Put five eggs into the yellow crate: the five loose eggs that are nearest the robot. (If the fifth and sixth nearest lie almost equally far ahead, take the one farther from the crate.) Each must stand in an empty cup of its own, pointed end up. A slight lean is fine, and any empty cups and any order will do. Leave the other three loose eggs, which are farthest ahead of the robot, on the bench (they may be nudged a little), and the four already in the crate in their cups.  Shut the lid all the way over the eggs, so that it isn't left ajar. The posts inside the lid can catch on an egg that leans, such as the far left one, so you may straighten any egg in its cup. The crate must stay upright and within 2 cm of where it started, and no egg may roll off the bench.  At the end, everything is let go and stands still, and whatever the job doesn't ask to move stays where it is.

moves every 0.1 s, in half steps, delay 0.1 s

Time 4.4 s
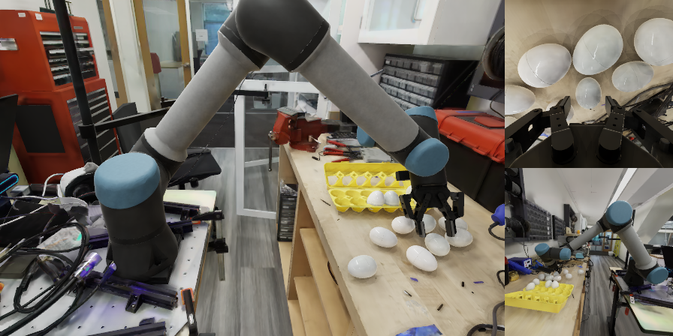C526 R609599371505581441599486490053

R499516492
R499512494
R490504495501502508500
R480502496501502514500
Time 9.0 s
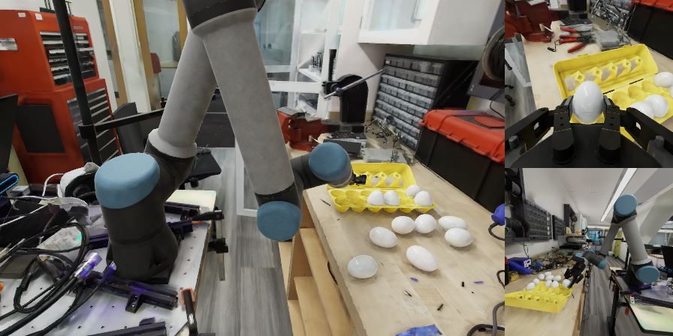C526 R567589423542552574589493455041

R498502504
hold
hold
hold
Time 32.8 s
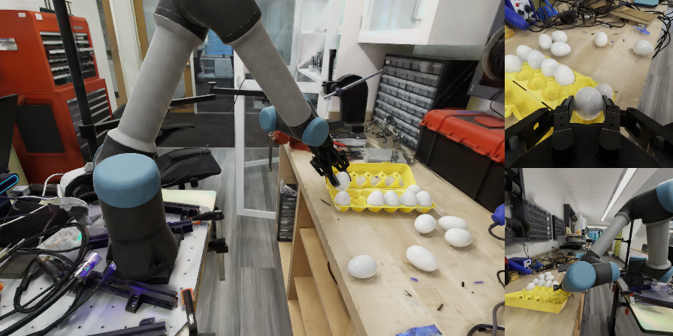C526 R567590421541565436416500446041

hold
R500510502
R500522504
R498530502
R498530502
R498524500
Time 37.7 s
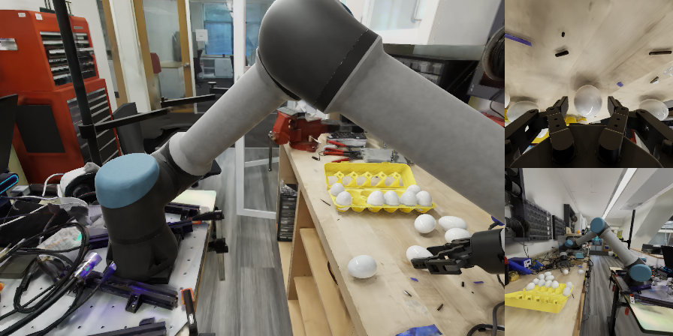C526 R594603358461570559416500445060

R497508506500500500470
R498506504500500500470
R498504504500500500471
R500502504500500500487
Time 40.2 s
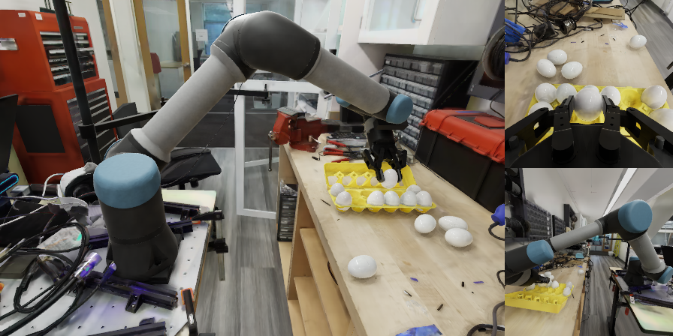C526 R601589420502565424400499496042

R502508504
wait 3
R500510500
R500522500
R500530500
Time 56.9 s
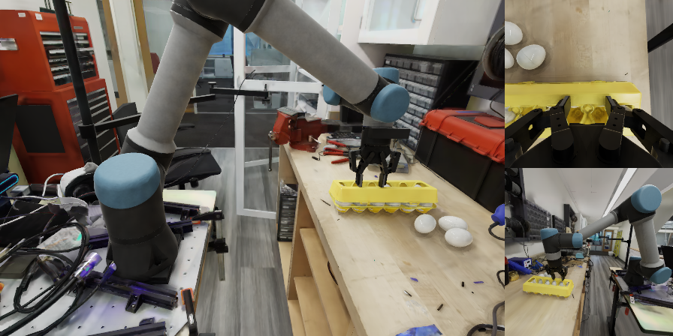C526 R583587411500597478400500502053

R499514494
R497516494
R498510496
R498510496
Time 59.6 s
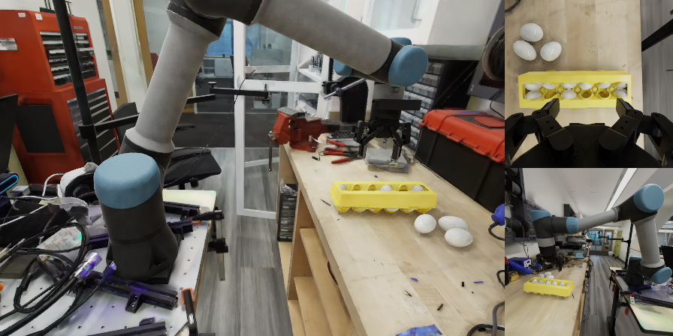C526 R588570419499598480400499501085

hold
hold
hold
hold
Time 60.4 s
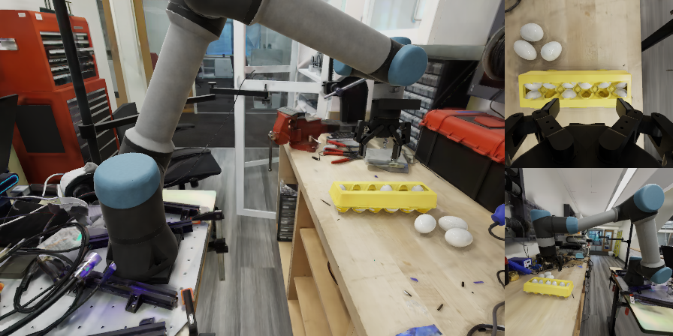C526 R588570419499598480400500501085

done
